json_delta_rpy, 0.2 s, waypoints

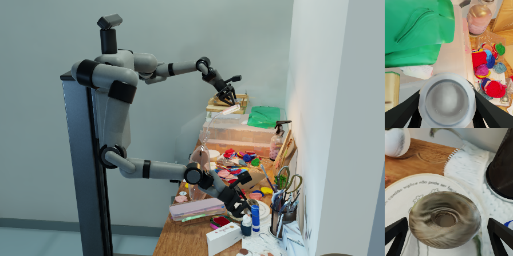R 534 -240 42, 78 20 -59, 25 -97 0, 88. L 476 386 250, 64 -13 -76, -20 -98 1, 48. Camera 452 -1473 794, -9 93 -34, 100 10 0

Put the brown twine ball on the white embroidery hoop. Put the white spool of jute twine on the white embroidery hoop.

{"right": {"position": {"x": -5.9, "y": -2.0, "z": 3.8}, "rotation": {"roll": -0.1, "pitch": 0.0, "yaw": -0.1}, "grip": 0.99}, "left": {"position": {"x": 29.9, "y": -16.4, "z": 27.9}, "rotation": {"roll": 0.5, "pitch": -1.0, "yaw": -5.9}, "grip": 0.47}}
